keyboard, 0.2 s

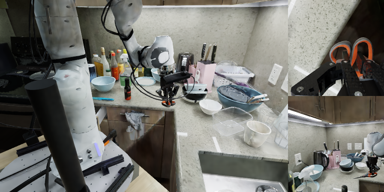R 138 437 746, 16 99 -6, -91 12 -39, 19. Camera 544, 0 47 88, 100 0 0

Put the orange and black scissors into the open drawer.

> a21 r1 k1 x19
